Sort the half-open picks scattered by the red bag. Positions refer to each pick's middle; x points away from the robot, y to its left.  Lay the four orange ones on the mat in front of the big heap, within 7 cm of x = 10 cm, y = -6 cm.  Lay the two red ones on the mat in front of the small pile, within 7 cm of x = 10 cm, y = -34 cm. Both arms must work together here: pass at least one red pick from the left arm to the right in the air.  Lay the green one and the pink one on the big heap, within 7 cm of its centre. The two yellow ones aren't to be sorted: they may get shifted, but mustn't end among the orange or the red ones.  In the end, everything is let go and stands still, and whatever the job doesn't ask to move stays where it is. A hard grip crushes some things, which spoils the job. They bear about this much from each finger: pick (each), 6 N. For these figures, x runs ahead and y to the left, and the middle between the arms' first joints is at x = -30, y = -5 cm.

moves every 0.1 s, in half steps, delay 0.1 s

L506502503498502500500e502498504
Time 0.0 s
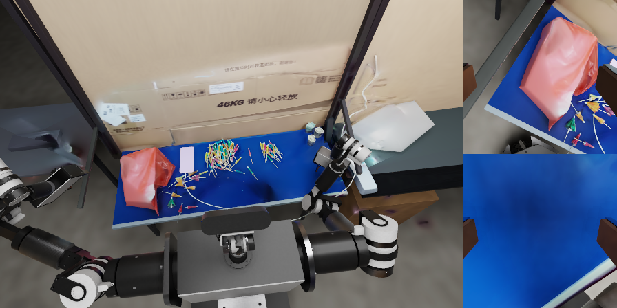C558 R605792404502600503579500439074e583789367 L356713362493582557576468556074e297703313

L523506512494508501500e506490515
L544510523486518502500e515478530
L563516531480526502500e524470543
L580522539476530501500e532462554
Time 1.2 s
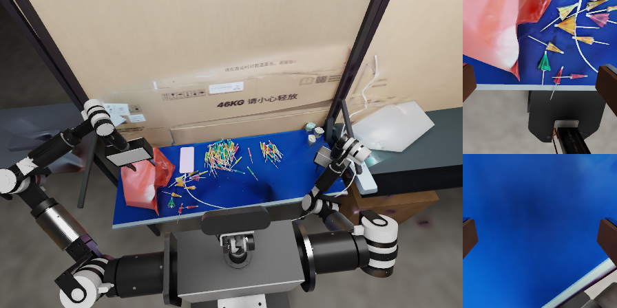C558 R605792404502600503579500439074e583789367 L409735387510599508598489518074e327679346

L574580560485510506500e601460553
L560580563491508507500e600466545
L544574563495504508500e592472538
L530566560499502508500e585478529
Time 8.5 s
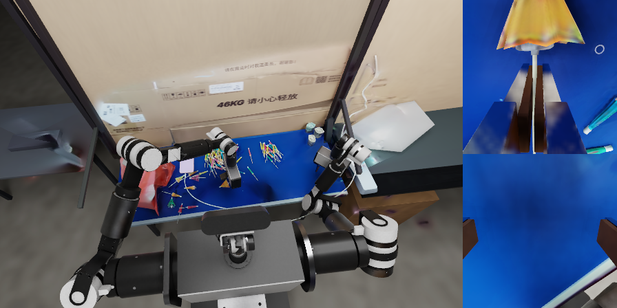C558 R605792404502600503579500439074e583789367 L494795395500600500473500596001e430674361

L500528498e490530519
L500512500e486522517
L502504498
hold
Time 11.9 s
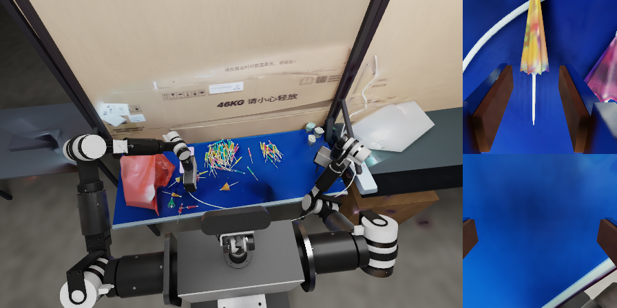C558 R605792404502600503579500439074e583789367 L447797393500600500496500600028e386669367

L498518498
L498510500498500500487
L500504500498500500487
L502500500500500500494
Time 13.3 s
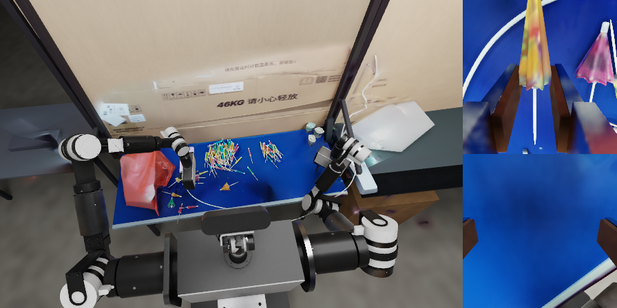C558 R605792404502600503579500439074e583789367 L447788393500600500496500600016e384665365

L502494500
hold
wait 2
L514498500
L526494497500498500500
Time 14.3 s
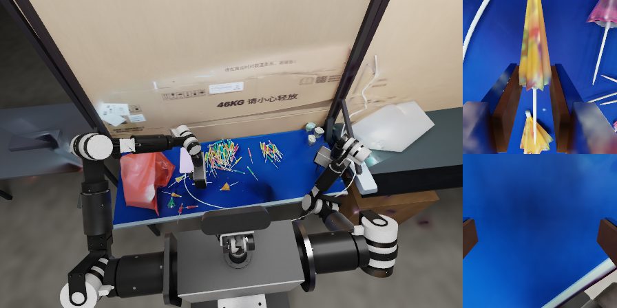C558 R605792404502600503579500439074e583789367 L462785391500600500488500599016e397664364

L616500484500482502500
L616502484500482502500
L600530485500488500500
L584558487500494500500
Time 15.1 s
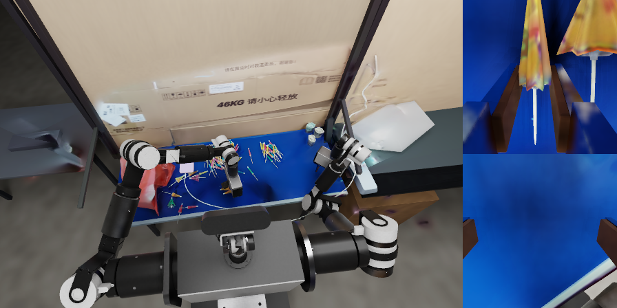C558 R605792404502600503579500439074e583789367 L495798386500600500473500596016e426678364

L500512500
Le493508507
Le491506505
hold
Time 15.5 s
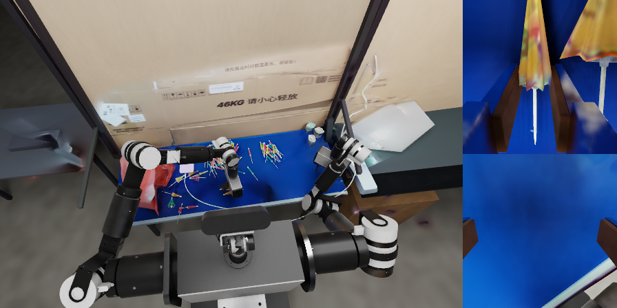C558 R605792404502600503579500439074e583789367 L495800386500600499473500596016e426680365

hold
hold
L500500500500500500507
L500500500500500500507
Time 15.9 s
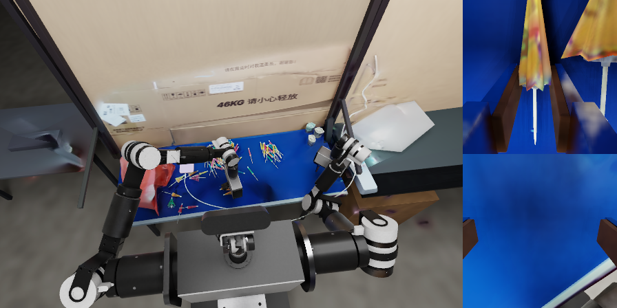C558 R605792404502600503579500439074e583789367 L495800386500600499473501596018e426681365

hold
hold
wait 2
L500482500
L500464500
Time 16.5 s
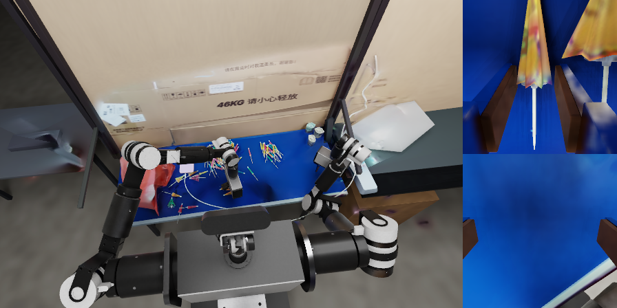C558 R605792404502600503579500439074e583789367 L495799386500600499473501596023e425680365

L483434508502504500500
L466408514502506500500
L428440535500514498500e410476516
L394480549500522498500e386500530
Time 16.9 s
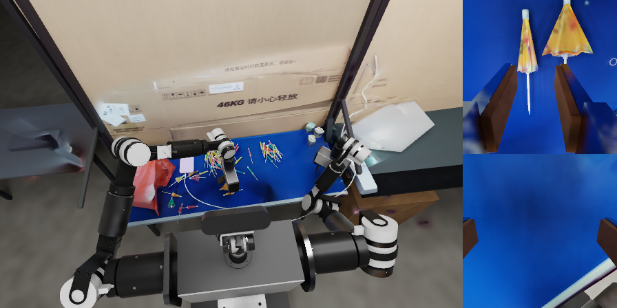C558 R605792404502600503579500439074e583789367 L488786389500600500477500597023e417673364

L382500550500524500500
L380504550500524500500
L386506546498522500500
L393506545500518500500
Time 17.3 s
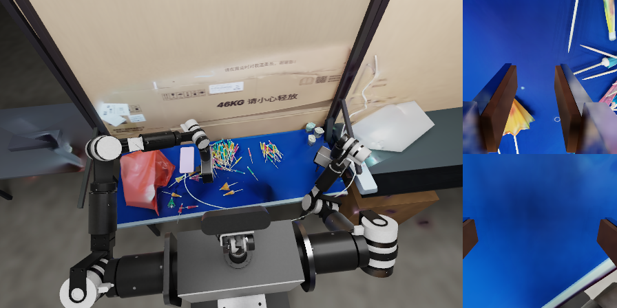C558 R605792404502600503579500439074e583789367 L464785400500600500495500600023e395673369

L424504532500510500500
L454502519500504500500
L479502510
L496500502
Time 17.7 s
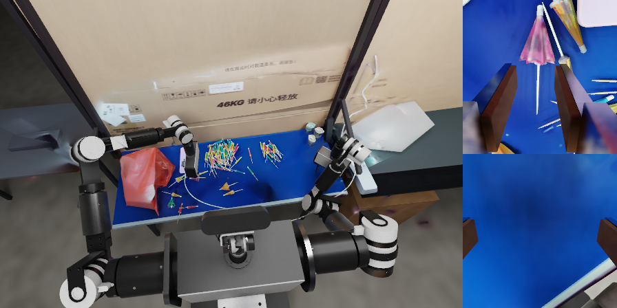C558 R605792404502600503579500439074e583789367 L449786406500600500502500600023e382675370

L500500500
hold
L508506499500502500491
L518512500500502500491
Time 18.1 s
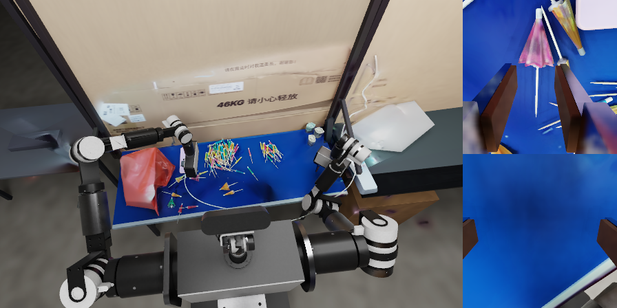C558 R605792404502600503579500439074e583789367 L449786406500600500502500600020e382675370

L530530499500504500500
L538546498
L525548497
L506544497
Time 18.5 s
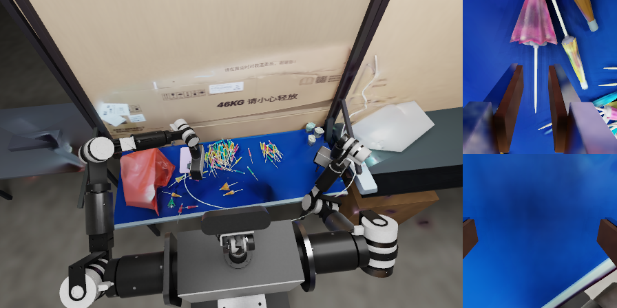C558 R605792404502600503579500439074e583789367 L456794406500600500504500600015e388680372

L500530500
L500520500
L500510500498500500491
L500502500498500500491
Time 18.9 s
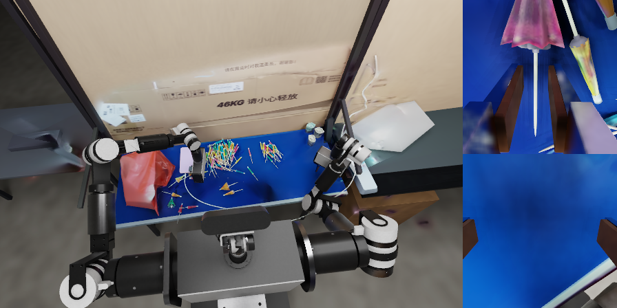C558 R605792404502600503579500439074e583789367 L456799406500600500504500600007e389683373

hold
hold
hold
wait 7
L500500500500500500512
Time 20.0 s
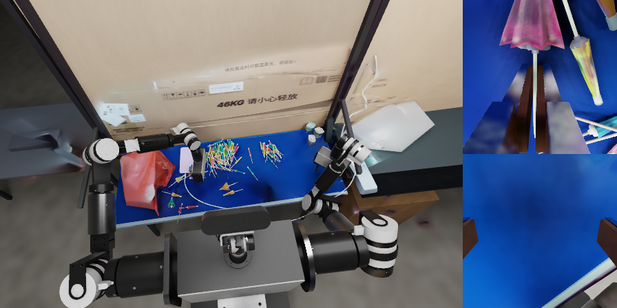C558 R605792404502600503579500439074e583789367 L456799406500600499504501600002e389683373

L500500500500500500512
hold
hold
hold
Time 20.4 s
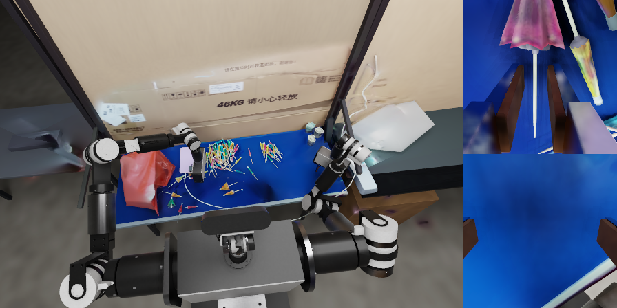C558 R605792404502600503579500439074e583789367 L456799406500600499504501600014e389683373

hold
L500500500500500500491
L500500500500500500491
hold
hold
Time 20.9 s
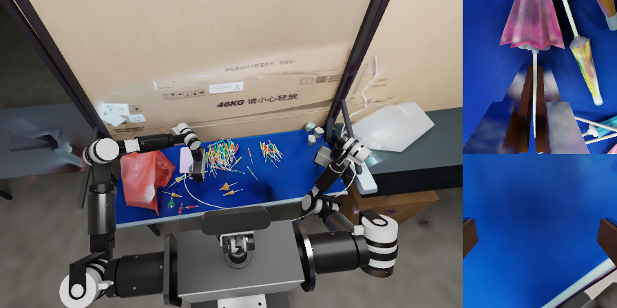C558 R605792404502600503579500439074e583789367 L456799406500600499504501600002e389683373

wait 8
L500488498
L500476496
L500452496
L501434494
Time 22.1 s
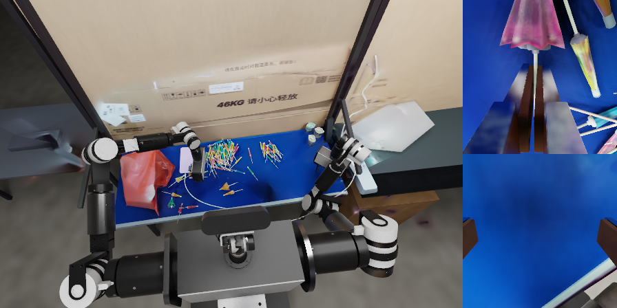C558 R605792404502600503579500439074e583789367 L456795405500600499504501600001e389681373

L500448496
L500466498
L500482498
L500494500
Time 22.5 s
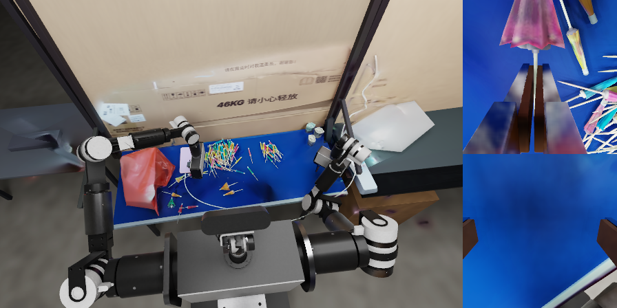C558 R605792404502600503579500439074e583789367 L456785404500600499504501600001e387676370

hold
hold
L509488509502512500500
L516476518504522502500
L534464536510550505500
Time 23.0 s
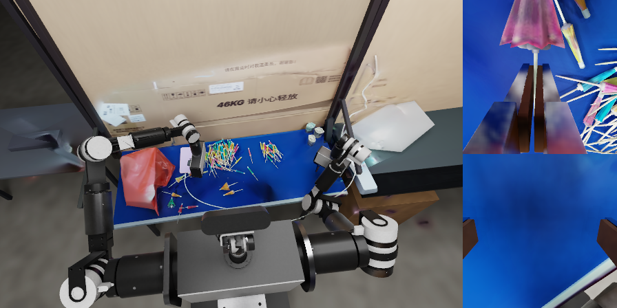C558 R605792404502600503579500439074e583789367 L457783405499600500511500599001e389675370

L551456552513578505500
L556472556513586505500
L556490556513588507500
L558498557513590507500
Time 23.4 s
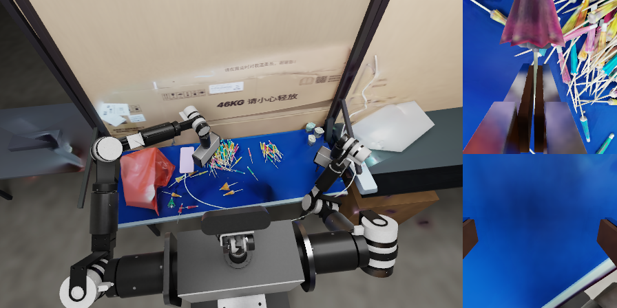C558 R605792404502600503579500439074e583789367 L469776418498599512571492570001e398679371

L560500559513590507500
L569514568512576505500
L576526575510564505500
L549552546506534503500
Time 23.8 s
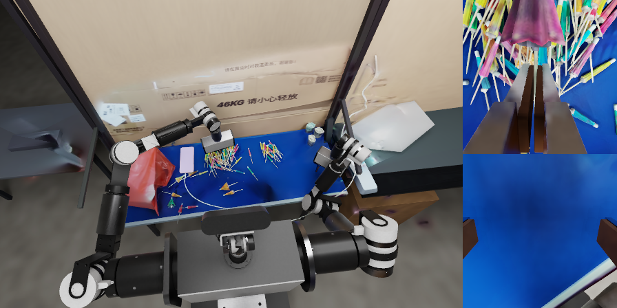C558 R605792404502600503579500439074e583789367 L482777431503598521597492522001e407688373

L520572516500506500500
L504552502
L500530498
L500512500
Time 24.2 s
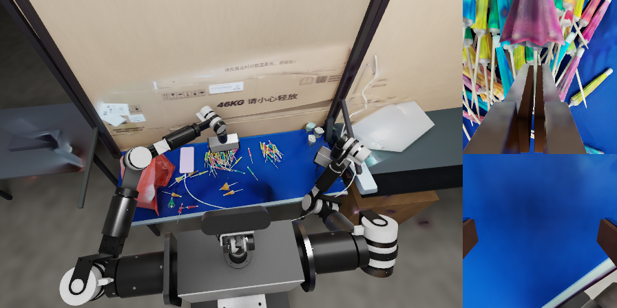C558 R605792404502600503579500439074e583789367 L486789435504598521599493513001e414698374

hold
hold
hold
L500502500500500500511
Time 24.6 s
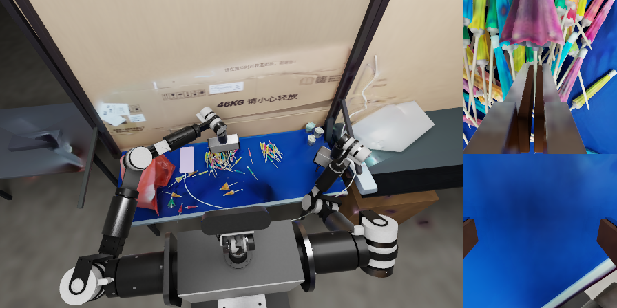C558 R605792404502600503579500439074e583789367 L486789435504598521599493513001e414698374

L500502500500500500511
hold
hold
hold
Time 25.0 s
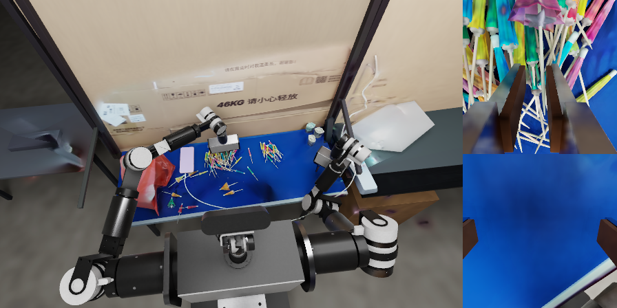C558 R605792404502600503579500439074e583789367 L486789435504598521599493513012e414698374

hold
L500484500
L500466500
L475450487500482498500
L448440474498466496500
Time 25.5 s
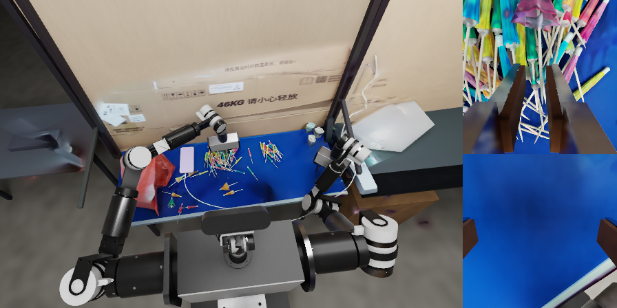C558 R605792404502600503579500439074e583789367 L484783433504598521598492519012e411694374

L431466468494440495522
L423496464493416493522
L427508466493412491506
L433508469491412491500
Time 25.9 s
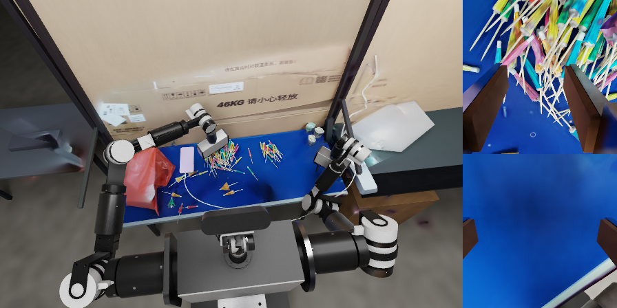C558 R605792404502600503579500439074e583789367 L469780426498599516571489570034e400684373

L435510469491412493500
L437510469491412493500
L437510469493412491500
L435510467493412491500
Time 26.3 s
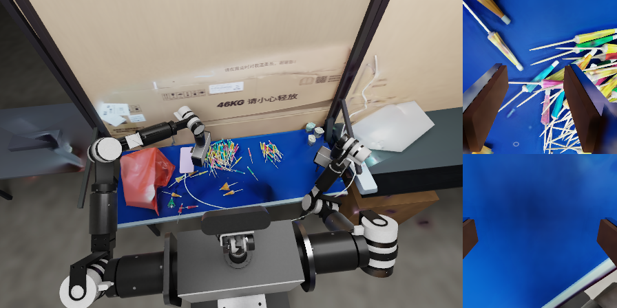C558 R605792404502600503579500439074e583789367 L455783419497600508509493599034e390678371

L427510464491414493500
L422512461491416493500
L441510472494444495500
L460504482498472498500
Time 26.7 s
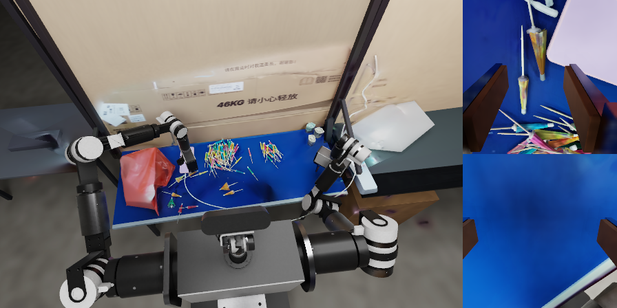C558 R605792404502600503579500439074e583789367 L441786411499600500453500588034e379674369

L481502492498488498500
L496500500
hold
hold
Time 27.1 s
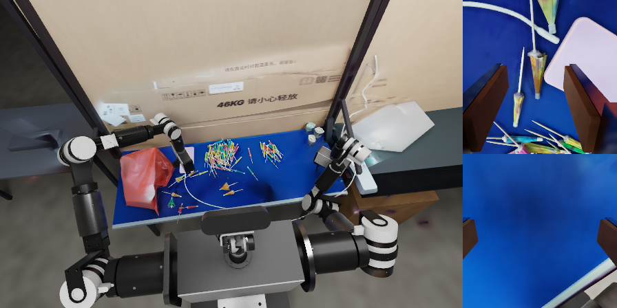C558 R605792404502600503579500439074e583789367 L438786410500600500449501586034e376673368

hold
L500508500500500500491
L500516500500502500491
L500536500500504500500
L500552498500506500500
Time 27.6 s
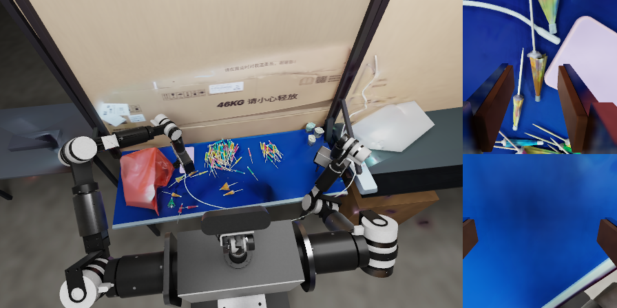C558 R605792404502600503579500439074e583789367 L439790411501600500450501586026e376675369

L498546498
L498534498
L500524500
L500516500
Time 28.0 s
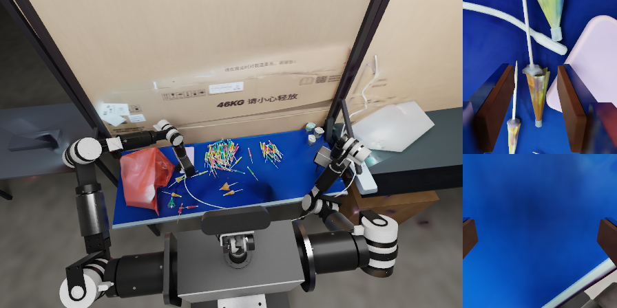C558 R605792404502600503579500439074e583789367 L438797410501600500451501587026e377679371

L500508500500498500486
L500502500500498500486
L500500500500500500495
hold
